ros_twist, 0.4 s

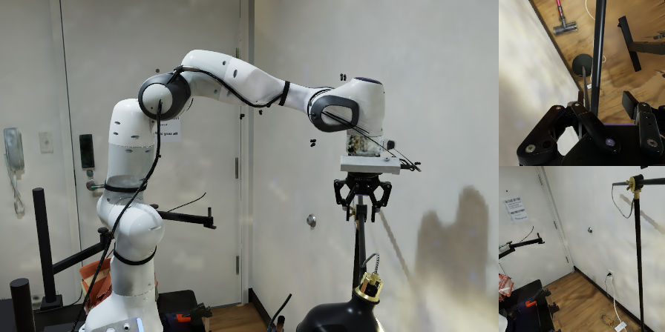R 563 -175 398, -1 -1 -100, -90 43 0, 58. Camera -24 -1216 850, 26 93 -26, 96 -27 0

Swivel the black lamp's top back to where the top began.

twist: {linear: {x: 0.000, y: -0.001, z: 0.002}, angular: {x: 0.00, y: 0.00, z: 0.00}}
gripper: {position: 0.058}
